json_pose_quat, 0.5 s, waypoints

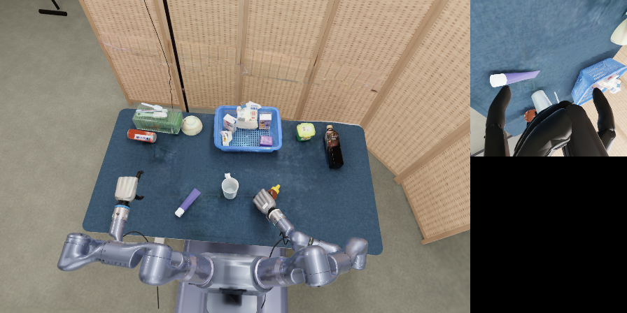R 342 -133 39, 5 -5 -100, 64 77 0, 51, tips -32 92 118, -50 132 136, -46 76 90, -56 72 72, -63 75 51. L 348 431 176, 41 -54 -73, 89 4 46, 96, tips 30 74 132, 43 155 136, 39 78 82, 46 79 64, 56 80 46. Camera -110 17 1359, 47 1 -88, 4 -100 2
{"right": {"position": [0.342, -0.133, 0.039], "rotation": [0.034, 0.337, 0.941, -0.013], "gripper": 0.051, "thumb": [-0.032, 0.092, 0.118], "index": [-0.050, 0.132, 0.136], "middle": [-0.046, 0.076, 0.090], "ring": [-0.056, 0.072, 0.072], "little": [-0.063, 0.075, 0.051]}, "left": {"position": [0.348, 0.431, 0.176], "rotation": [0.363, 0.691, 0.625, -0.034], "gripper": 0.096, "thumb": [0.030, 0.074, 0.132], "index": [0.043, 0.155, 0.136], "middle": [0.039, 0.078, 0.082], "ring": [0.046, 0.079, 0.064], "little": [0.056, 0.080, 0.046]}}

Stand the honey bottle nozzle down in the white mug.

{"right": {"position": [0.364, -0.074, 0.222], "rotation": [-0.214, 0.354, 0.903, 0.112], "gripper": 0.003, "index": [-0.050, 0.133, 0.136]}, "left": {"gripper": 0.095, "index": [0.043, 0.155, 0.135]}}
